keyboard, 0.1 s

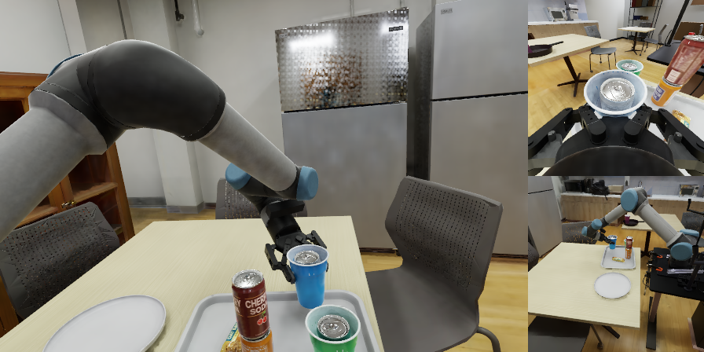R 60 383 615, 34 50 -80, -92 0 -39, 76. Camera 503, -2 24 97, 99 10 0

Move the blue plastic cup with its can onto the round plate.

> a7 w2
